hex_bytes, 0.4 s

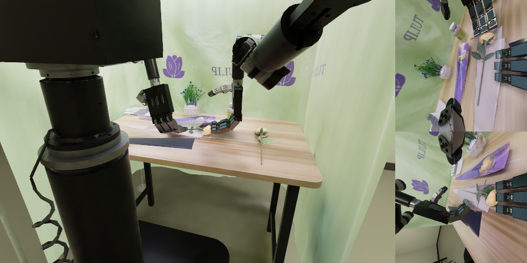R 65 269 989, -98 6 20, 5 -87 49, 114, tips -112 -42 144, -160 -171 130, -135 -194 128, -109 -213 122. L -152 307 995, 28 27 92, 74 55 -39, 114, tips -111 41 144, -159 172 130, -134 194 129, -109 215 122. Camera 408, 0 38 92, 100 0 0

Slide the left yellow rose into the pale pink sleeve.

80D7FC8127ED8077EA00B800800800800800800800800800800800800800800800800800800000800800800800800800800800800800800800
